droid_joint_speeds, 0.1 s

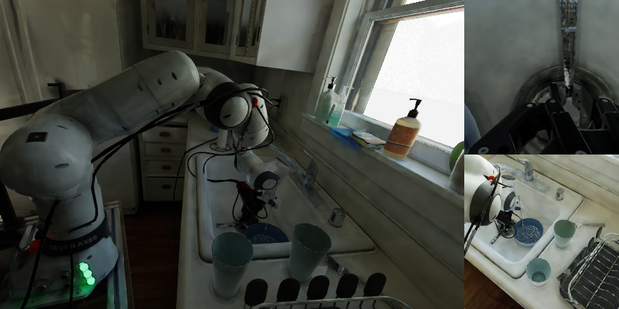R joints -1 58 9 -95 0 134 22, 553 96 -183, -33 10 -94, 29 96 1, 29. Camera 96 -463 490, 48 77 -42, 87 -48 12

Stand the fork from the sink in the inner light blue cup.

[0.00, 0.00, 0.00, 0.00, 0.00, 0.00, 0.00, 0.66]
